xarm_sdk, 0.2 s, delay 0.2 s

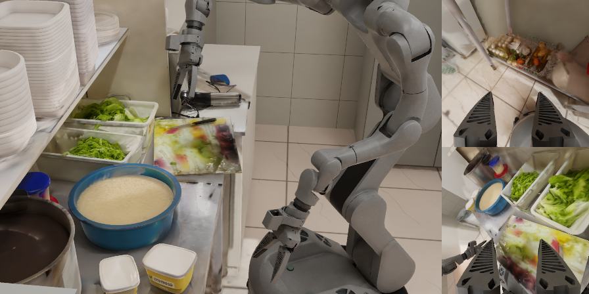R 527 -289 202, 35 48 -80, 21 -87 -44, 119. L 436 241 -191, 48 2 -88, 2 -100 -1, 119. Base. Camera 1071 1482 1101, -31 -80 -52, -93 36 0
right.set_servo_cartesian([526.8, -289.1, 202.2, -151.4, -24.2, 0.8])
right.set_gripper_position(842)
left.set_servo_cartesian([435.6, 241.4, -191.1, -179.0, -28.7, 0.9])
left.set_gripper_position(844)
base.move(0.0, 0.0, 0.0)

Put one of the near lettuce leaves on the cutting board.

right.set_servo_cartesian([527.0, -289.4, 202.3, -151.4, -24.2, 0.8])
right.set_gripper_position(841)
left.set_gripper_position(843)
base.move(20.2, 0.8, 1.3)
